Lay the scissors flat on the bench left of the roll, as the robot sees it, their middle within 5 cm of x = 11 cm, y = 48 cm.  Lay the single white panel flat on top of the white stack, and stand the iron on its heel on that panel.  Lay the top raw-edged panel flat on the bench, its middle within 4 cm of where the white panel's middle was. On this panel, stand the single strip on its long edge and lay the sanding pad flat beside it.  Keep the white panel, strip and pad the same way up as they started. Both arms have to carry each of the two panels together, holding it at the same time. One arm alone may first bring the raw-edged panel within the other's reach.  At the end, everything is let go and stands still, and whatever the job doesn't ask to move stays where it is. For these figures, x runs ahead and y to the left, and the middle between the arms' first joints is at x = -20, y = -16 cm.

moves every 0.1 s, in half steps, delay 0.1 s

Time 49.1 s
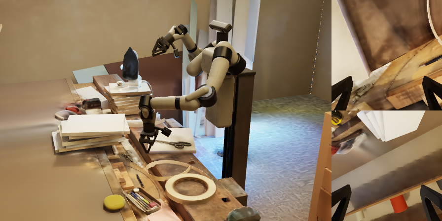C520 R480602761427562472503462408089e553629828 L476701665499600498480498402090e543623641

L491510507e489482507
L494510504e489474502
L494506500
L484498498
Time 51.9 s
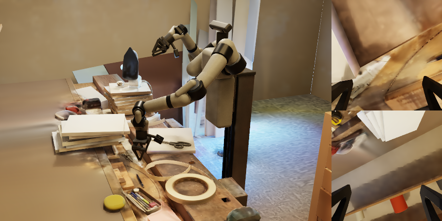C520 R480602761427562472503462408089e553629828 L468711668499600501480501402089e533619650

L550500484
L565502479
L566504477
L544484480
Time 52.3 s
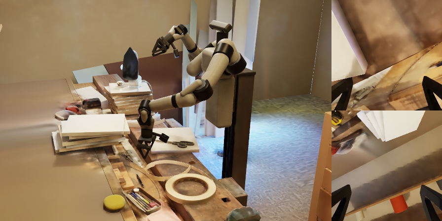C520 R480602761427562472503462408089e553629828 L476709667497600501480501402089e539616644

L521462482
L518450502500502500500
L522446516502502507500
L540470530503502510491
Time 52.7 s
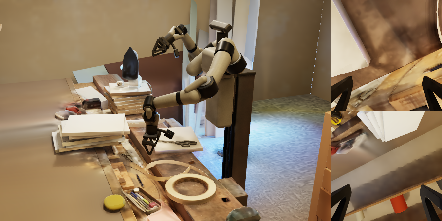C520 R480602761427562472503462408089e553629828 L482702669497600502479502402089e545611638

L552488527501502509491
L557496531501502509488
L555496535500502511494
L555496537502502511490
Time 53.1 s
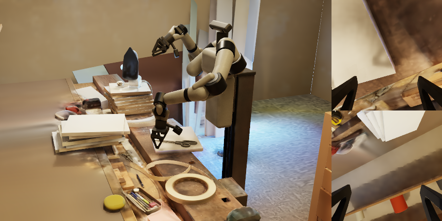C520 R480602761427562472503462408089e553629828 L492700676489599503476501403073e553607633

L555496537503502510494
L553496534503502510490
L553500534501502509494
L536502519
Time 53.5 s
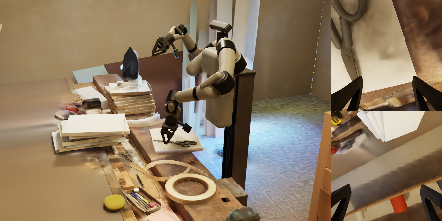C520 R480602761427562472503462408089e553629828 L503699685482598506474501403060e560605630

L528500517501500504494
L524498517499500508494
L533500525502502505500
L524502515
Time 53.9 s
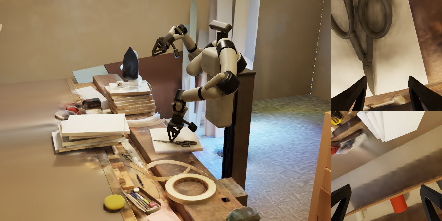C520 R480602761427562472503462408089e553629828 L509698690479598507473501404053e564605629

L514500507501500504495
L512500507500502506495
L517500511
L514500507
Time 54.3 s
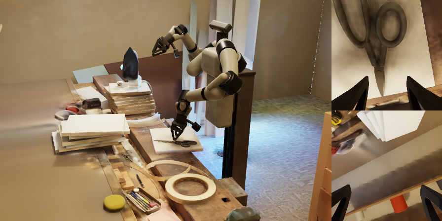C520 R480602761427562472503462408089e553629828 L512698692477597508472501404048e566605629

L510500508
L512502509501500503500
L512500509
L509500503
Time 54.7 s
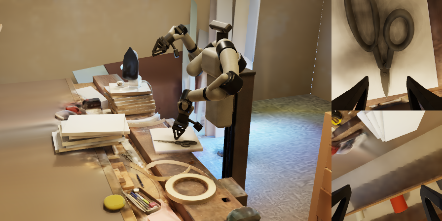C520 R480602761427562472503462408089e553629828 L514698694476597508472501404048e567605628

hold
hold
hold
hold
hold
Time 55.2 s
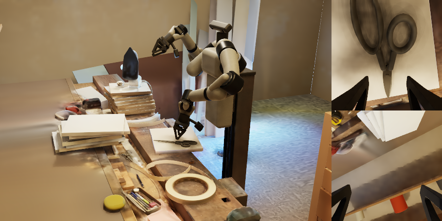C520 R480602761427562472503462408089e553629828 L514698693476597508472501404048e568605628

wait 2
L499516504499496502500
L498534506499492502500
L500538506
L501534504
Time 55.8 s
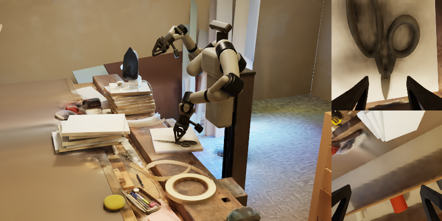C520 R480602761427562472503462408089e553629828 L514703693475596507476501403048e568608629

L494524504
L495522502
L497512503501500498460
L497506501501500498460
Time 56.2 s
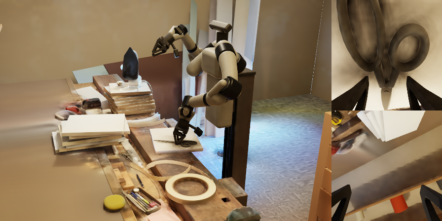C520 R480602761427562472503462408089e553629828 L513706694475597506476500403030e566611629

L497502501500500500466
L498502499500500500477
L500502500500500500477
L500502500500500500477
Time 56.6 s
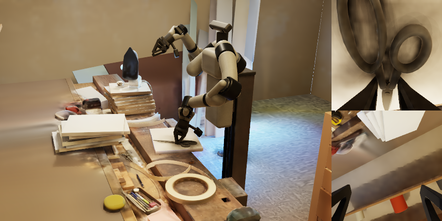C520 R480602761427562472503462408089e553629828 L513706694475597507476500403025e567610629

L502486494
L504470489
L507458488
L504454482
L502470488
L499484496
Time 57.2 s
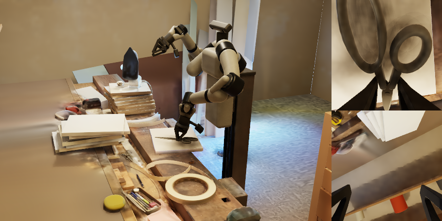C520 R480602761427562472503462408089e553629828 L514700692475597506477500403025e568606628

L500494500
L499494502
L499494502
L499494502
L499496502
hold
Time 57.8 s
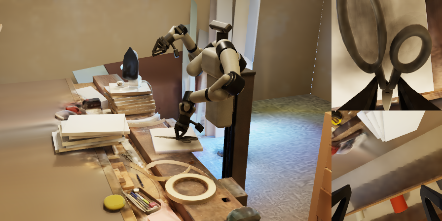C520 R480602761427562472503462408089e553629828 L514699692475597506476500403025e570605628

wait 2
L504496472
L505492444
L504490418
Re489512496 L505490417
